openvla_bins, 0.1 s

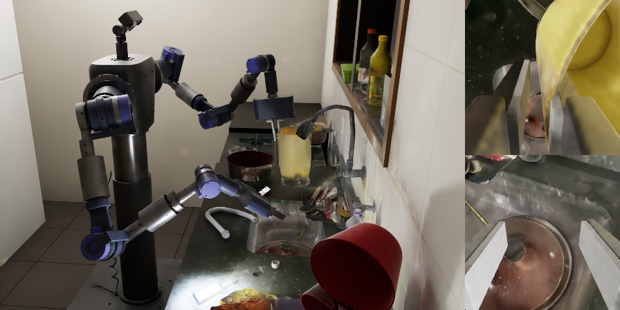R 150 192 1571, 76 44 48, 36 32 -88, 46. L 183 -73 1936, 13 94 30, 97 -7 -22, 9. Camera 842, 0 -94 -34

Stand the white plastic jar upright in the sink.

128 128 128 128 128 128 129 121 135 112 130 126 129 0
